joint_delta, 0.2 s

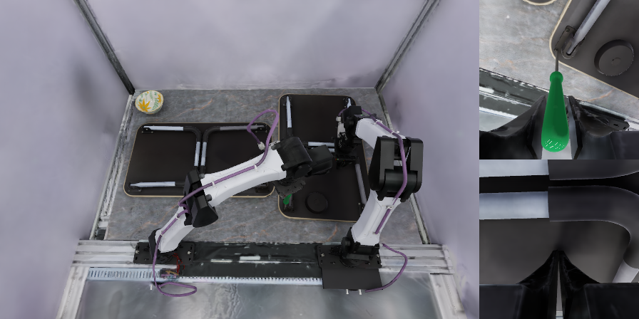R joints -4 113 75 -48 0 0, 338 -328 23, 8 1 -100, -7 -100 -1, 0. L joints -69 128 135 -95 -15 -95, 165 -93 177, 24 6 -97, 45 -89 6, 22. Camera -134 17 944, 47 4 -88, 2 -100 -3

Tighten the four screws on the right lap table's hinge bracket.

R501519482533501500500 L498510497501499498478
